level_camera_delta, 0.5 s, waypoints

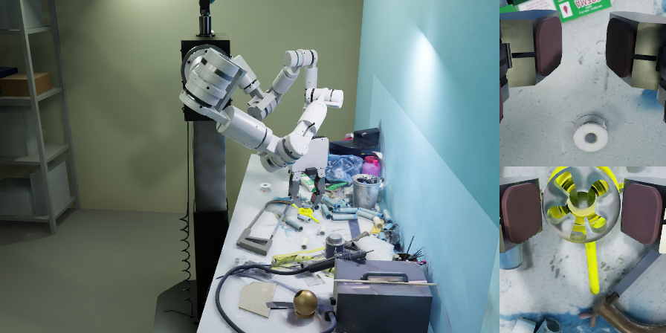R 230 837 1841, 0 100 0, -95 0 -31, 42. L 257 728 2104, 0 100 0, -11 0 -99, 38. Base. Camera 884, 0 34 94, 100 0 0

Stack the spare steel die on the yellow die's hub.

R496505505500499500499 L500500500500500500499
